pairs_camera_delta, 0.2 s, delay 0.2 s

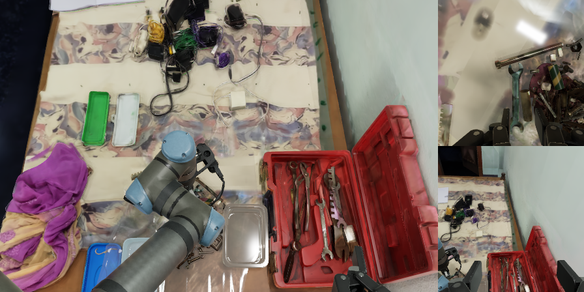R 200 121 414, 17 -50 85, 98 7 -16, 88. L -99 130 1117, -1 42 91, 53 77 -35, 33. Camera 1153, 0 -42 -91

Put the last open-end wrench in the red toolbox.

L: position x=-26 y=-1 z=+1 rotation rx=+0.5 ry=+1.5 rz=+3.2 grip=-1
